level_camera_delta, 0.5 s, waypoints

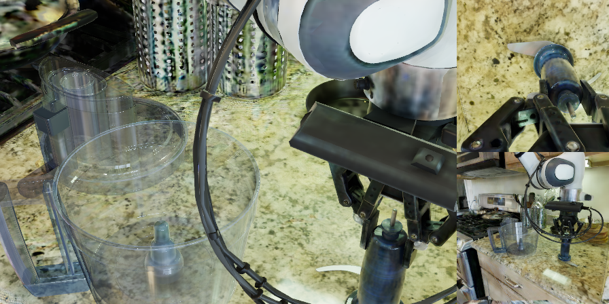R 153 463 479, 0 100 0, -81 0 59, 39. Camera 573, 0 59 80, 100 0 0

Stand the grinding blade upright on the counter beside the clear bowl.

R497497501501500500461
